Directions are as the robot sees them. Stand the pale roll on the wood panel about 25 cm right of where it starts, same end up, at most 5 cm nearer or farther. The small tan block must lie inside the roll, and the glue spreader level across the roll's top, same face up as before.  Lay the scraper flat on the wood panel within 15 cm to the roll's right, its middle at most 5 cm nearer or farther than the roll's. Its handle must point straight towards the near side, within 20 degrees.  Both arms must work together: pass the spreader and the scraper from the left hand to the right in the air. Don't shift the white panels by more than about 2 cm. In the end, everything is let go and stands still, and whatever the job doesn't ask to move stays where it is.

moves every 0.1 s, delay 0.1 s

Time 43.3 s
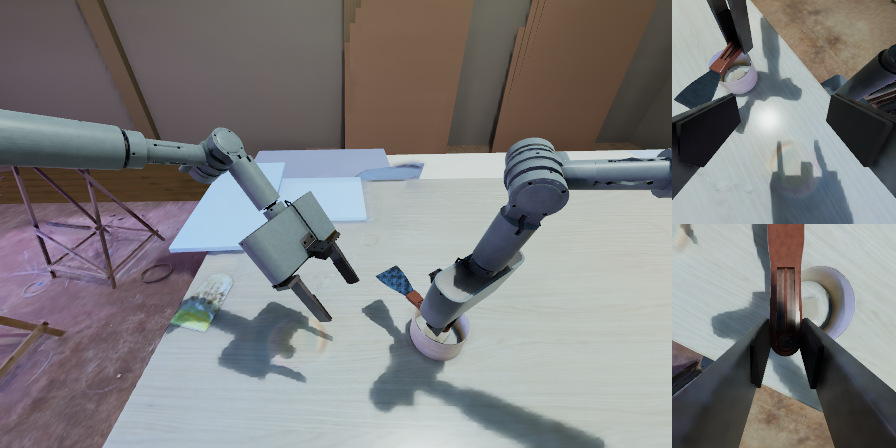C537 R555618324495599516591498541028e637516283 L500599325555576466447500415087e398511293 E500539

R568518492500528501490e549510472
R556516489500524501490e541509473
R541512490500518501490e530508478
R524507493500510501490e518505486
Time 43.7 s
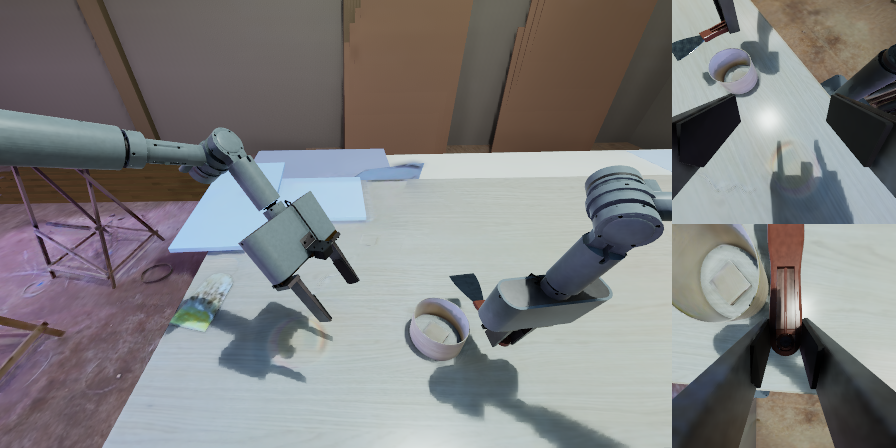C537 R579624320500599517600499505028e654520274 L500599325555576466447500415087e398511293 E500539

R509503497500504500490e507501494
R502501499
hold
hold
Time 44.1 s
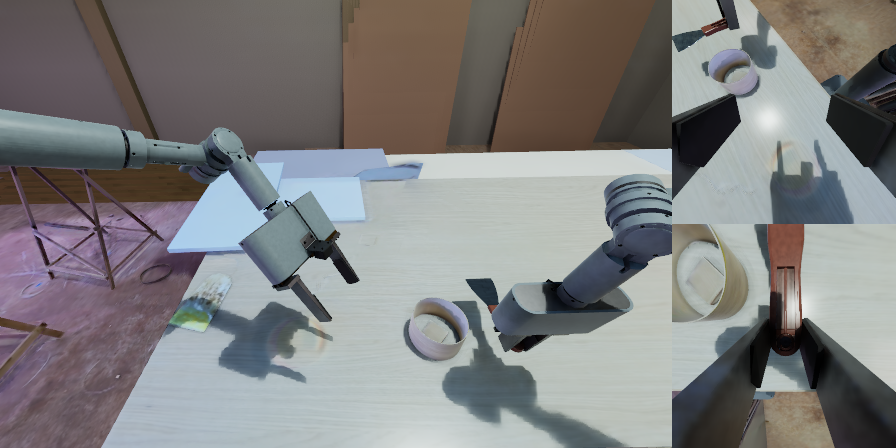C537 R582625319501599517600499501028e657521272 L500599325555576466447500415087e398511293 E500539

hold
R500505501
R500510501
R500512500
R500512500
R500512499
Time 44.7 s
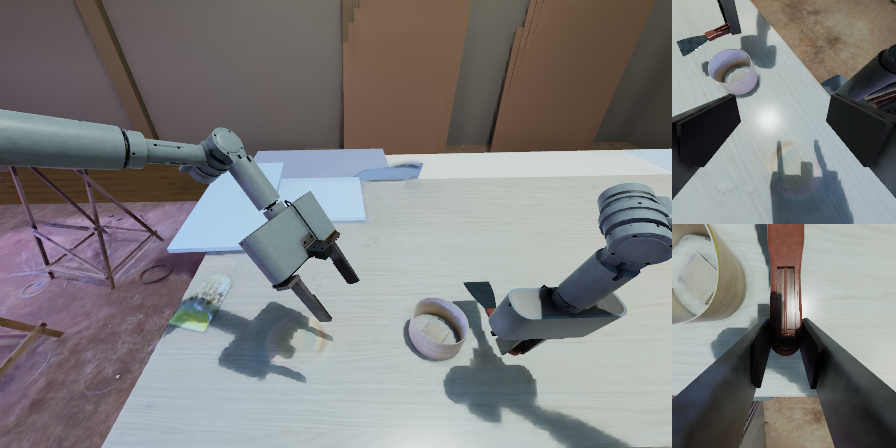C537 R581629319500598517600499502028e657522273 L500599325555576466447500415087e398511293 E500538

R500512500
R500512500
R500512500
R500512499
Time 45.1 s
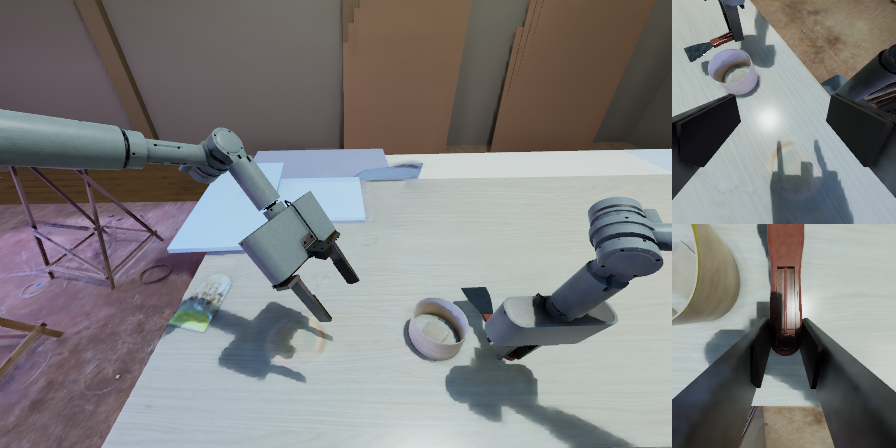C537 R581634319500598517600499502028e656525274 L500599325555576466447500415087e398511293 E500538

R500512499
R500512500
R500512500
R500510500
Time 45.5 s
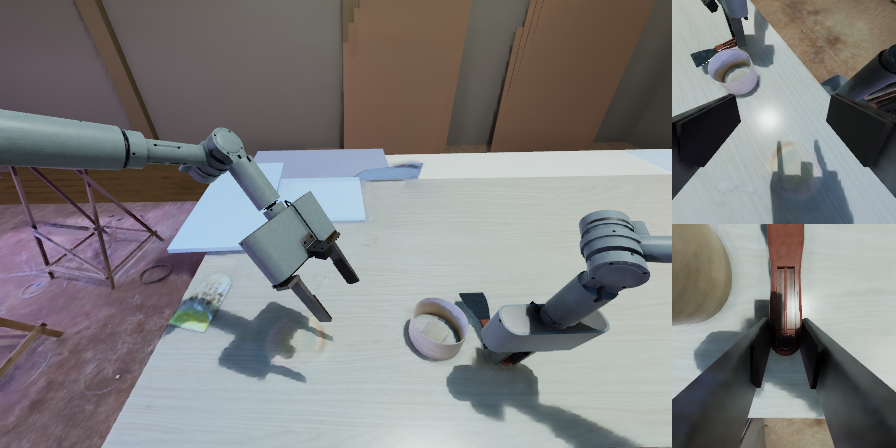C537 R581639319500598517600499502028e656527276 L500599325555576466447500415087e398511293 E500538

R500508500
R500506500
R500504499
R500502500500500500518
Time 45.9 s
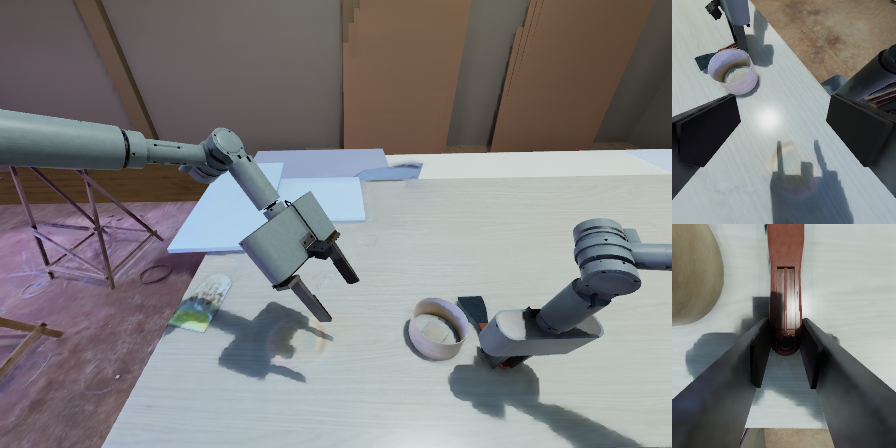C537 R581642319500599517600499502028e655528276 L500599325555576466447500415087e398511293 E500538

R500501500500500500518
R500500500500500500512
hold
hold
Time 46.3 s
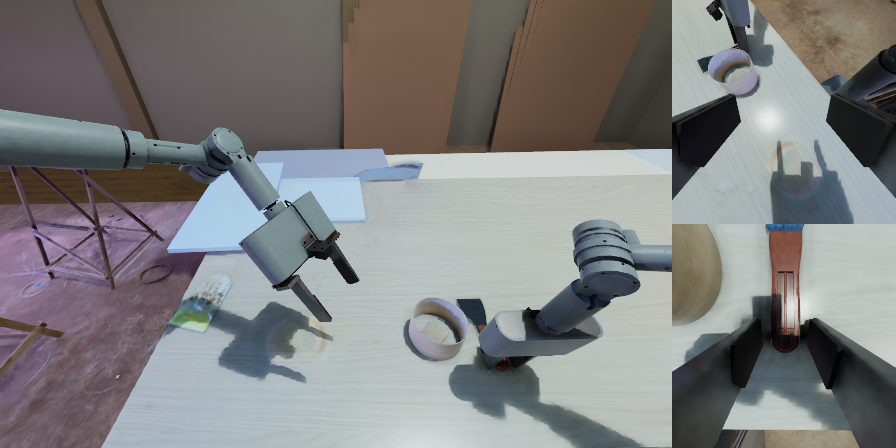C537 R581642319500598517600499502045e655528276 L500599325555576466447500415087e398511293 E500538

hold
R500495500500500500505
R500489500500500500505
R502488500500500500505
R503490500
R503490501
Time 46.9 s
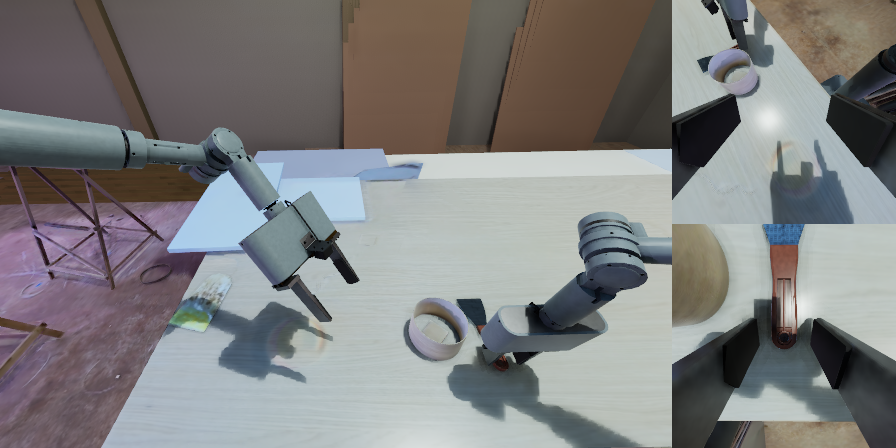C537 R582638320501598517600499502053e656526275 L500599325555576466447500415087e398511293 E500538

R504490501
R504490500500500501507
R504490500500500501507
R504490500
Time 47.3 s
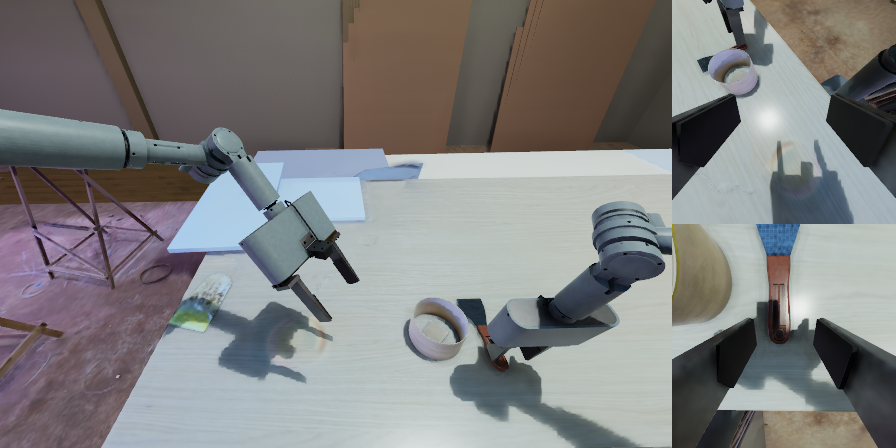C537 R584634320500598517600500502060e658525273 L500599325555576466447500415087e398511293 E500539

R503490501
R502494501
hold
hold
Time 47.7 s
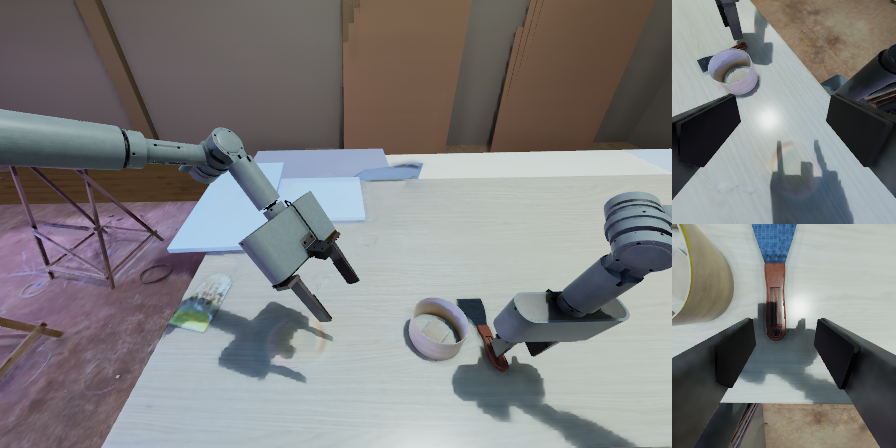C537 R585631320500598517600500502060e659524271 L500599325555576466447500415087e398511293 E500539

hold
L499503502499498501500e501500500
L496510507498493504500e503499500
L491519514496487507500e505497499
L485527520495482509500e507497499
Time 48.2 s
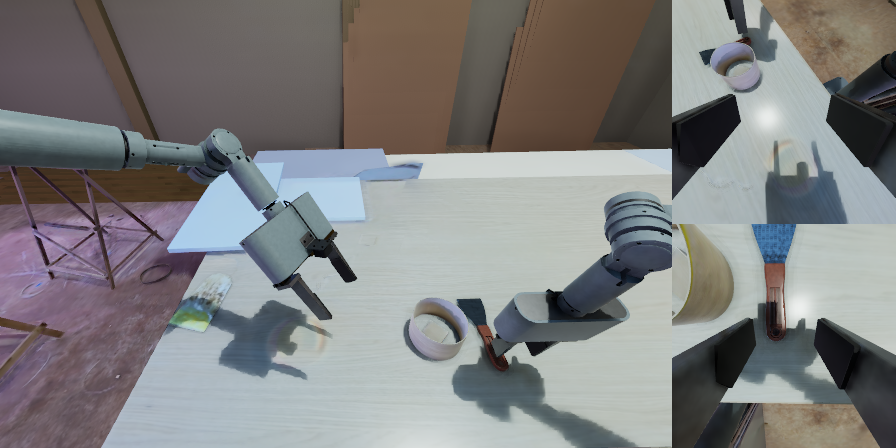C537 R585631320500598517600500502060e659524271 L498602329555578469458494410087e399510293 E500539

L478533526494477512500e509496499
L470537531493472514500e511495499
L462540536494468515500e512495499
L453539540494465515500e512495498
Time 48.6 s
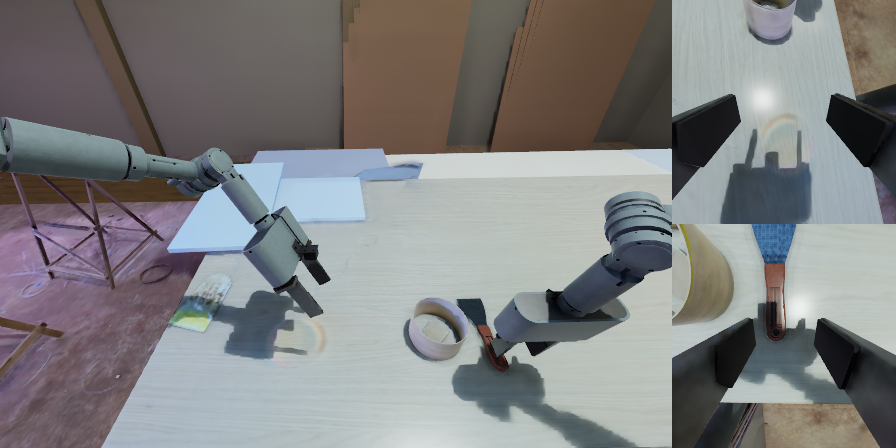C537 R585631320500598517600500502060e659524271 L485618342548586484502480402087e403508293 E500539

L444537542495463514500e513495498
L435534544498461514500e512494498
L430526543499461513500e511494498
L427519541501463512500e511495498
